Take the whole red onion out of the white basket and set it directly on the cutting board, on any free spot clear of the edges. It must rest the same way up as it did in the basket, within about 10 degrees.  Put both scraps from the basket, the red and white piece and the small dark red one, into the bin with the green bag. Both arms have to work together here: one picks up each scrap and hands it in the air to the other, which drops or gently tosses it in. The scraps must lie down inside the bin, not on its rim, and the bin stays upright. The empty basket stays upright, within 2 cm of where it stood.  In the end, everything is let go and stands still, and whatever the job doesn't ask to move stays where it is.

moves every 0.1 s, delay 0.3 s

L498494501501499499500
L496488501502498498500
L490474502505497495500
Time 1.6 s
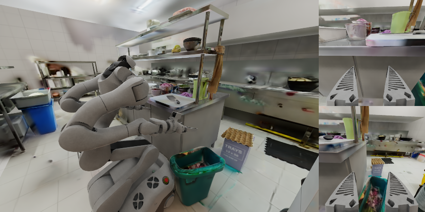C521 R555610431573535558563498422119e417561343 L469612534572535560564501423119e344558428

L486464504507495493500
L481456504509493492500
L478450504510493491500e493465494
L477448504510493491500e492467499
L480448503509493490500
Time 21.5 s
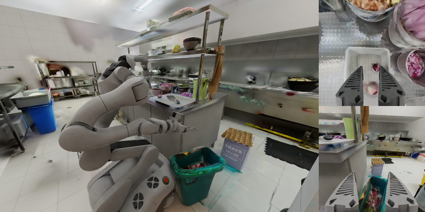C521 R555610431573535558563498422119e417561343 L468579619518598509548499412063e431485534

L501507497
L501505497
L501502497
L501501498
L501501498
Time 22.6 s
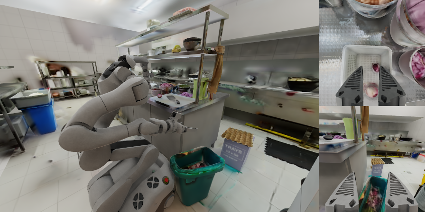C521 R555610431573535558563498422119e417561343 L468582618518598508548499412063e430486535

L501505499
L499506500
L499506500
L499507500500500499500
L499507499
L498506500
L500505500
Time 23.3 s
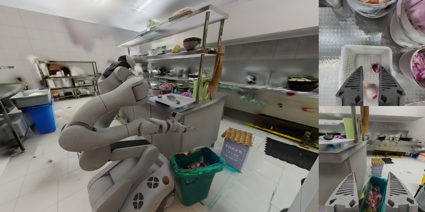C521 R555610431573535558563498422119e417561343 L468584618518598508548498412063e429486535

L500506500
L499507500
L499507500
L500507500
L500506500
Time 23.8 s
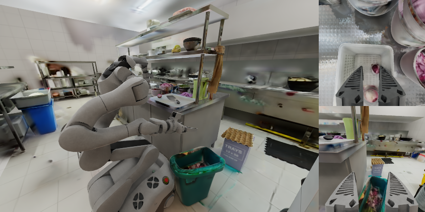C521 R555610431573535558563498422119e417561343 L468586618519598508548498412063e427486536

L499505500
L499505500
L500505500e504499499
L500505500e504499499
L500500500500500500500
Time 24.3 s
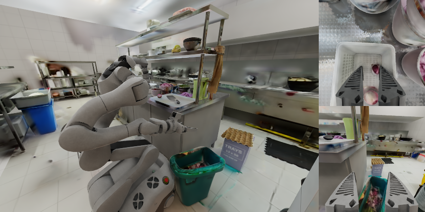C521 R555610431573535558563498422119e417561343 L468589618519598508548498413063e426487536

L500500500
hold
hold
L499500500500500500487
L499499500500500500487
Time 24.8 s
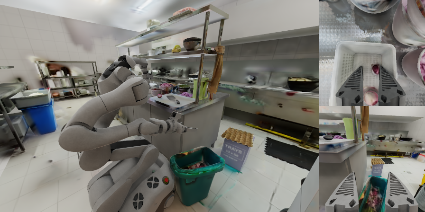C521 R555610431573535558563498422119e417561343 L468589618520598508549497413063e427487536

L500499500500500500480
L500499500500500500487
L500501500500500500491
L500503501
L500502501
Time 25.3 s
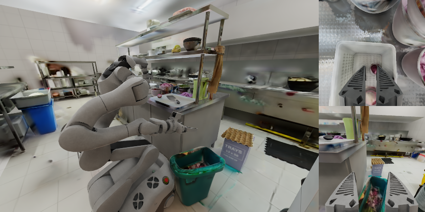C521 R555610431573535558563498422119e417561343 L468589618520598508549497413038e427487536

hold
hold
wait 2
L500502500501501501484
L500502500501501501484
L501501498499500500493
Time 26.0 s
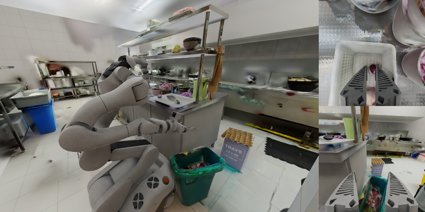C521 R555610431573535558563498422119e417561343 L468589618520598508549497413032e427487536

L501501498499500499495
L500501500500500500495
L499501500500500500495
L499501500500500500505
hold
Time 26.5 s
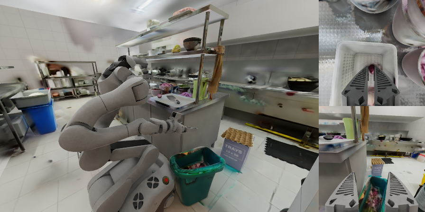C521 R555610431573535558563498422119e417561343 L468589618520598508549497413021e427487536

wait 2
R500497501 L499495500
R500494501501498500500 L498489500
R499486502502496499500 L497474501
R499480504502495498500 L497462502
R499474505503495498493 L498458497
R499471506504494498493 L498459491500501500500
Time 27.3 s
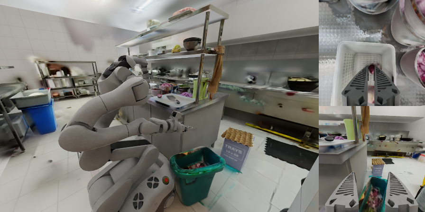C521 R555608431572535560564498423119e417562343 L468587617520598507549496413021e427486535

R498471506504493498493 L498469482499502499500
R498471506504493498500 L499478476499502498500e469478490
R499470506504493498494e511506489 L497485470498502497500e461480491
R500469506504493498500e514508487 L496488469498503497500
R498470508503492498494 L497489468498503497500
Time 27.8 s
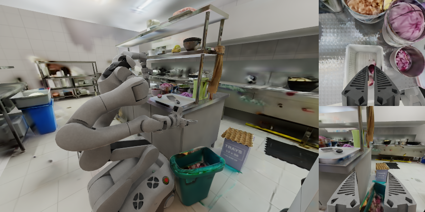C521 R555595434566528569572500431109e419562340 L467570611520598505547495412021e425478531

R498470508504493497500 L498489468498503497500
R498471510504493497495 L497490468498502497500
R498471510504492497500e522510484 L498490467498502497500
R494476515503492497495e524507481 L498490467497503497500
R492481518503491496500 L498490468497503497500
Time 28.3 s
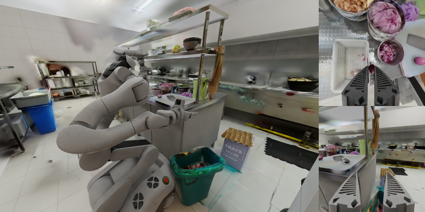C521 R554580436558521578580501440099e426567336 L466566595525597500542489410021e408471527

R491484522503491495500 L501490468498503497500
R490488526503491495500 L504491470498503497500e484493489
R488489528502491495500e525509489 L511492472497503497500e494492490
R488489527502491494500e528508488 L517490477499504497500
R487490528503490494493 L520492477498504497500
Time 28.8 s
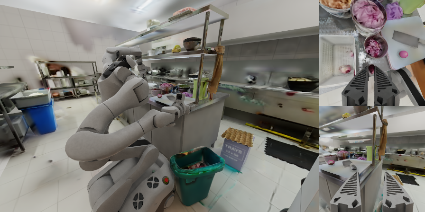C521 R551570445547514587588499452094e437572330 L465563577529596493537482409021e395470523

R488490527503491494493 L521495477497503497500
R488489527502491494495 L521497477497503498500
R487489527502490495500e535512496 L520498477497504498500e513490493
R487491528502490495500e537511496 L521498477497504498500e514488491
R487490528503491495500 L524493480499504497500
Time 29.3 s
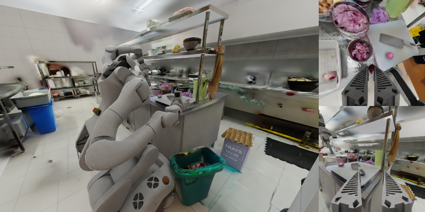C521 R544566458534507594594493467086e450578326 L476559564534593486529475408021e395468521

R488489527503491494495 L523494478498504497500
R490489526502491494495 L522496478497504498500
R489489527502491494500 L522497478497504498500e514493495
R488490528503491494500 L523497478497503497500e514492494
R488490527503491494500 L523496478498504497500
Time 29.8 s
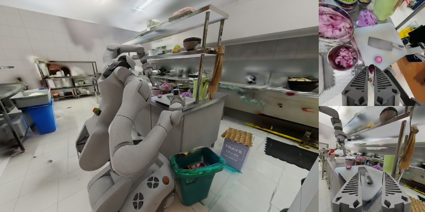C521 R538562472518501598597486482081e466584327 L487556551537590478521468408021e400464519

R489488526502491493500e542507511 L522497478498504498500
R489488526502491493493e543506513 L523497477497504498500
R488488527503491494493 L523497478497504497500
R489487527503491494495 L523497478497504497500
R490487526503491494500 L523497478497504497500e515495494
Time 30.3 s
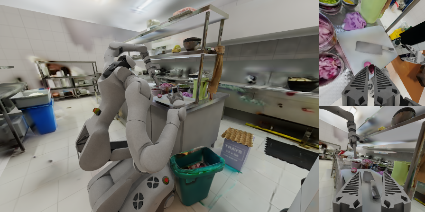C521 R531559485502497600598478497078e485590332 L499554538540586469514461409021e406462517

R491487524503491494500 L522497480498503498500e516495493
R493488520503493494500 L518497483499503498500
R495489516502495495500 L515498487499502498500
R498493509501497497500 L508500493
R498494508501498498500 L507500494500501499500
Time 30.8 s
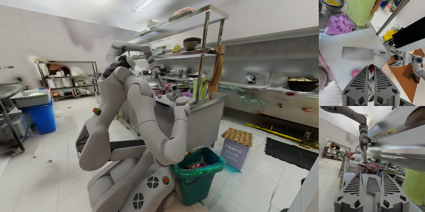C521 R524555498486493599595471512072e502592341 L510552526542582462506455411021e412461515

R497496509501497498500 L508499493499502499500
R498496508501497498500 L508499493e509497495
R499495506501498498500 L506500496e508497494
R498496505 L506498496500501499500
R498497504501499498500 L505498497
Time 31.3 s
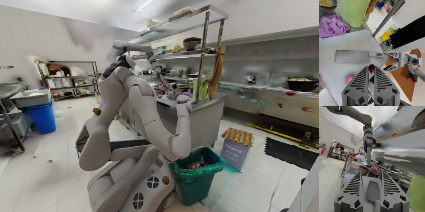C521 R522553503480492598593467517072e509593347 L514551521543580459503453412021e414460515

R499498505501499498495 L505498496
R499497505501498498495 L505499496500501499500
R499496504 L505499497
R500497503 L503500498
R500499502
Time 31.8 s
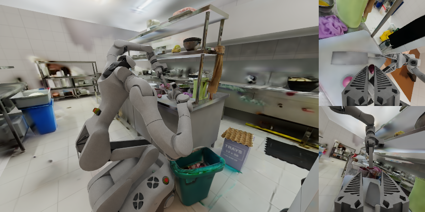C521 R521552506477492597592465519068e512593349 L516551519543580458501453412021e417460514

hold
hold
hold
hold
hold
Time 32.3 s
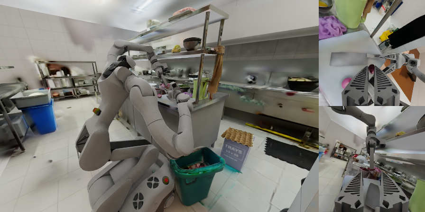C521 R521551507476492597591464520067e513593351 L517551519543580458501453412021e417460514

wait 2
R499499503
R498499507
R496499515
R495499520
R498497515
R499497512
R498499512
R499499511
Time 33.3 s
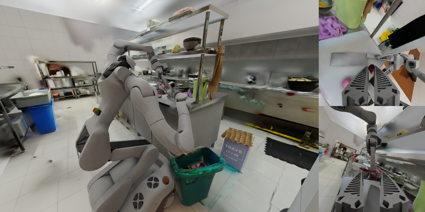C521 R518551513476491597591464520067e515594356 L517551519543580458500453412021e417460514

R500499509
R500499507
R500500505
R500501505
R499501506
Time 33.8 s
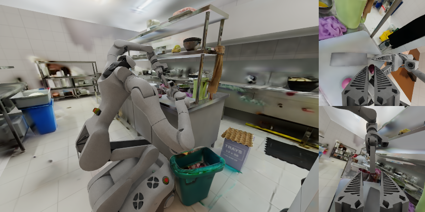C521 R517550518476491597591464520067e517595361 L517551519543580458500453412021e417460514

R499500506
R500500504
R501501502500500500462
R501502501499499500462
R500500500500499500482
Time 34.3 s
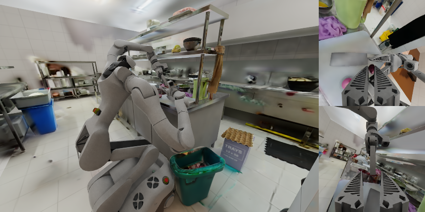C521 R516550520476491597591464520067e518596363 L517551519543580458500453412021e417460514

R500499500500500500494
R500500500500500500494
R499500500500500500494
R499500500500500500504
hold
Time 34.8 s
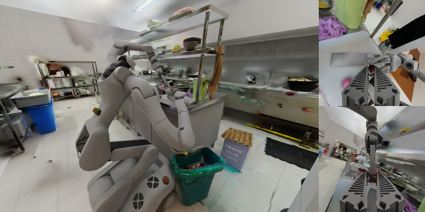C521 R517550521475492597591464520035e518596364 L518551519543580458500453412021e417460514

R500500499
R500500499
R499500500 L499500500499500500520
R499500500 L500500500499500500520
L500500501500500500513
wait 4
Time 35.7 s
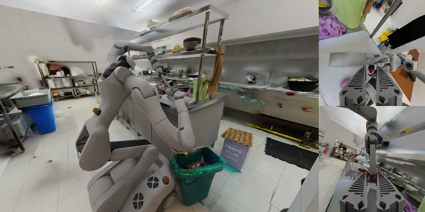C521 R517550521475491597591463520035e518596364 L518551518543579457500452412039e417460514

L497495503
L495491505
R503501497499501501500 L491488510
R505502494 L488488515501499501500
R511506488498503502500 L486491519502497501500e495497496
R515508483497505504500 L484496521502497501500
R518512478495506505500 L484499522503498502500
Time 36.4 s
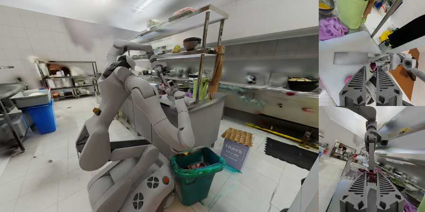C521 R517550520476492597591464520035e518596363 L515548522543580458500453412039e416460514

R520515475494507506500 L484502522503497502500
R521517475494507506500 L484504522503496502505
R520517475494507506500 L483505523503497502505
R520517474495507506500 L483505523503497502505
R520517474495507506500 L484504522502497502500
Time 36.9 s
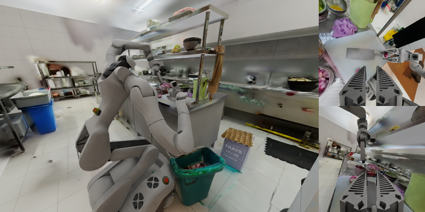C521 R527552510486496599595471512035e513594353 L506547533542583464506458410040e413459513

R520517474494507506500 L484504522502497502500
R520515474494507506500 L484504522503497501500
R521515474495507507500e481500488 L484504522503497501500
R521515475495507507500e481501491 L484504522503497502500
R521514474495507506500 L484504522503497502505
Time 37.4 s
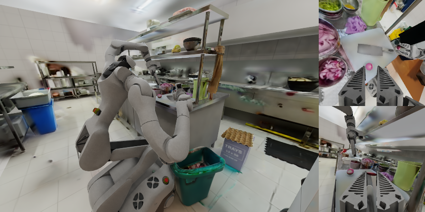C521 R538558496499503600598480502035e505592342 L498550545540587471513463408045e410460514

R521514474495507506500 L484504522503497502505e490507508
R520514474495507506500 L485504522502497501505e490508509
R521514474495507506500 L484507521501496501500
R521513474495507506500 L483507522502496502500
R521513474495507506500 L484504523503497502500
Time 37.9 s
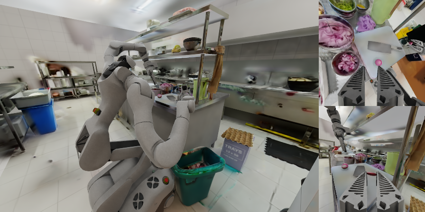C521 R550563483511512599599490490035e498591337 L489552557538590478519470407049e407461516

R521514474495508506500 L485504522503497502500
R522514474495508506500 L486504522503497502500e493506507
R520517477495507505500 L485504523503498501505e492508508
R520521479495507505500 L483507521502497501505
R518527482495508505500 L484506522503497502505
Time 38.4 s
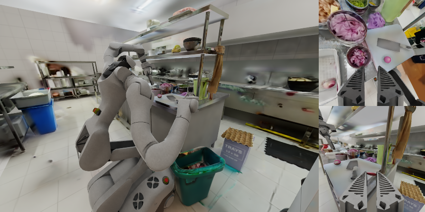C521 R561569470522521595597498478035e495589334 L481555568535592485526475407050e405463518

R516530484494508504500 L485504523503497502500
R514533486494507504500 L484505523503497502500
R514533487494507503500 L484506522503497502500e495508507
R515534486494507503500 L485506522503497502500e494509508
R515534486494507504500 L484508520501497502500
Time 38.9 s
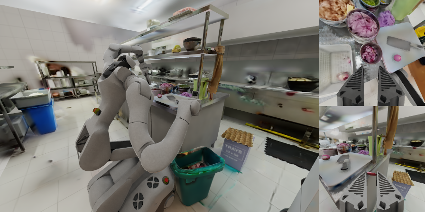C521 R570581461532532589594503466035e492589332 L472557580533594492532481407056e403465520

R516534485494507504500 L484507521502497502505
R516533485494507503500 L484507523503497502505
R515533486494508503500 L483507523503497502500
R515533486493508504500 L483507523503497502500
R516531486494507503500 L484506523503498502500e497509508
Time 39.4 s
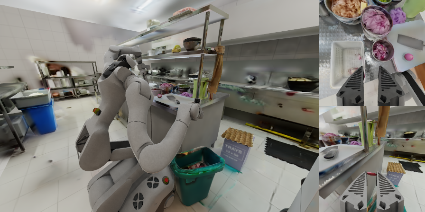C521 R577598454540543581589504454035e489590332 L463560593529596500538488408059e402468523

R515529488495507503500 L484507524503498502500e497510509
R516530487494507503500 L484511518501497501505
R516530487494507503500 L484510518502497502505
R516526488495507502500 L487512513502498502500
R514521490496506502500 L490514507
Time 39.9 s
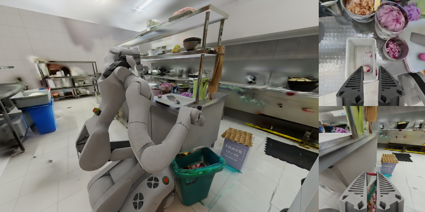C521 R583614448546553571582504443035e489591334 L455562603526596506542494410061e401471526

R512517492497504501500 L493513503
R508509495498502500500e505497497 L496507503
R508507496498503500500e506496496 L497507501e489507503
R506509496498503501500 L497509499e487508503
R505509496 L498512495
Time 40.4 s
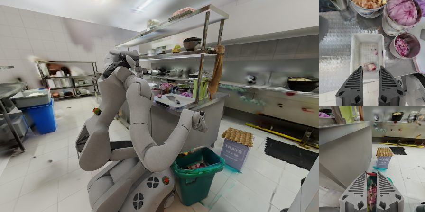C521 R588626443550560562577502436035e490593337 L450567608524597508545497411063e400474528

R505506497499502501500 L498508498500499500500
R505505497 L498506498
R504504499e505497498 L500505497
R504504499499501500500e505496497 L501505497
R504505498 L500505497
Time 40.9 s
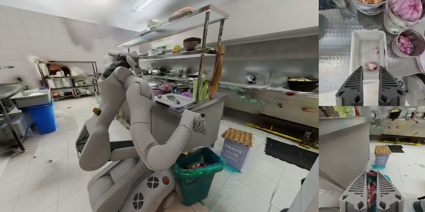C521 R590630441551563559574502433035e491592336 L449571608523597509545498411063e396476529

R503505497499501500500 L500504497
R503503498 L500504498
R503502498 L500503498
R503501499 L501502498
R502500499
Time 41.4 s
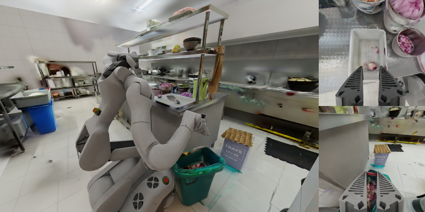C521 R591632440552564557574501432035e492592336 L448573608523597509545498411063e394477529

R502500499
R503500499
R502500499
hold
hold
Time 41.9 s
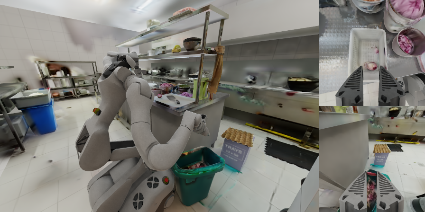C521 R592633440552564557573501432035e492592336 L448573607524597509545497411063e394478529

hold
R500499500500501500531 L500505500500502500500
R500500500500501500531 L501510500501503500500
R498500502500500501519 L502516501501504500500
L502518502501505500500
Re504496496 L501517502501504501500
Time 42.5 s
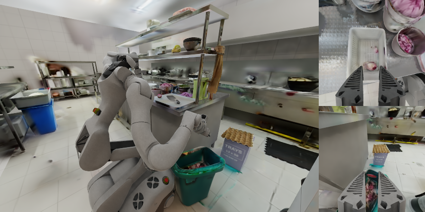C521 R592633439553564556573500431054e492592336 L448575607524597508544497410063e394478529

Re504495495 L501514501
L501511501e493511505
L502509501e493511504
L499512498
L499508500
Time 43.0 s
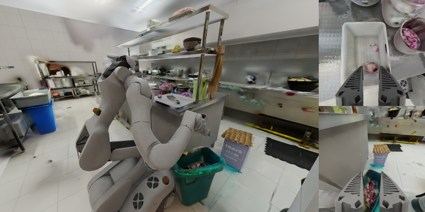C521 R592632440552564556573501431065e493591335 L449582607523597509539499408063e392482531

L499504501
L500504501
L500505501
L500505501
L501503500
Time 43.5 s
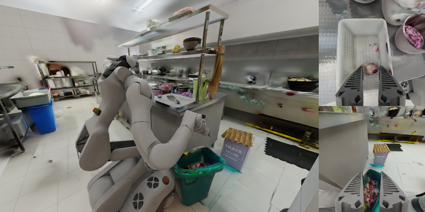C521 R592633440552564556573501431065e493591335 L449586607523597508539498408063e390485533

Re502496496 L502501500500501499477
Re502496496 L502499500500501499477
L501498501501501500490
L501498501501501500492
L500499502501500500492
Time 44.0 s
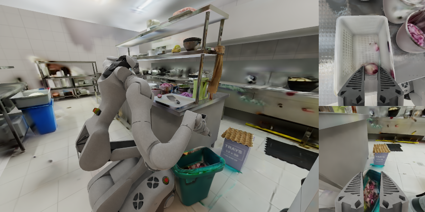C521 R592633440552564556573501431065e493590335 L449588607524597508539498408050e390486533

L500499502500500500492
hold
hold
hold
hold
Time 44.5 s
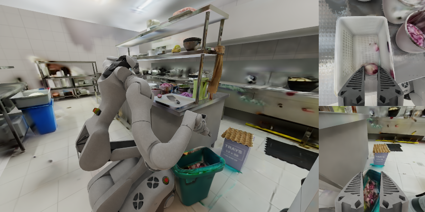C521 R592633440552564556573501431065e494590334 L449588607524597508539498408049e390486533

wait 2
R499496501501499500500 L500494500
R498493502501498499500 L500488501
R493486506503496498500 L500474502
R491479508504495497500 L500464502
R488474509505494497500 L503459499
R487471510506493497500 L505461494500501499490
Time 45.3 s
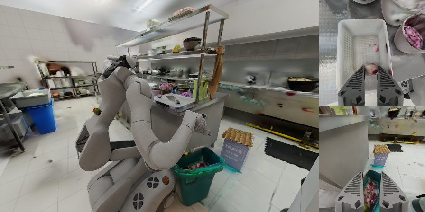C521 R592630440552563558574502433065e493589333 L450584607524597507538498408049e391484532

R486470510506493497500 L508471485499501499490
R486470510506493496500 L511480478498502498490
R486470511506493496500 L514488470496502497490
R485470510506493497500 L514491468496502497490
R486470510506493497500 L514492468496502498490
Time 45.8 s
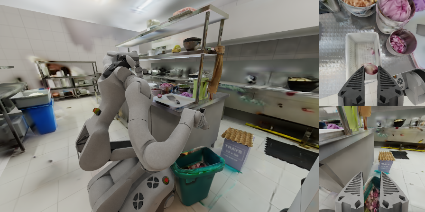C521 R586614445548552571582503442065e490585328 L453567602525597506536496407049e393476528

R486470510506493496500 L514492469496503498490
R487469510506493496500 L514493469497503497490
R487469510506493496500 L515492467496502497490
R487469510506493496500 L515493469496502497490e498491492
R487469510506493496500 L516494470496502498490e501490492
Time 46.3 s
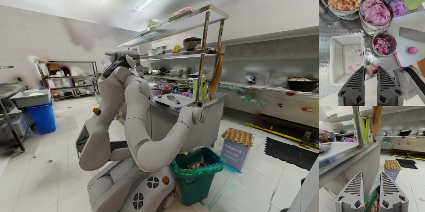C521 R580599450542542581588504452065e487583326 L459564588529596499532489406049e390474525

R487468510506493496500 L519491475498503498490
R487468510506493496500 L520494473497503498490
R486468512507493497500 L519498474496502498490
R486467513507493496500 L520499474495502498490e510492496
R485471515506493495500 L521500474495503498490e513489495
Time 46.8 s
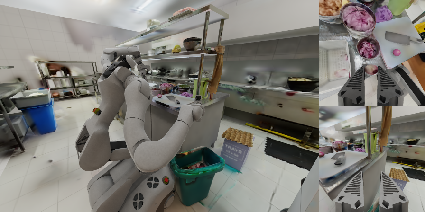C521 R574584455534530589593503464065e487583325 L469560572534594491526482405049e389472523

R482475518506492495500 L523496478498503498490
R478481522505492494500 L522496477497503498490
R478485523505492494500 L521498475496503499490
R475486525505492494500 L521499475496502499490e515490495
R476486525504492493500 L521499475496502499490e516488492
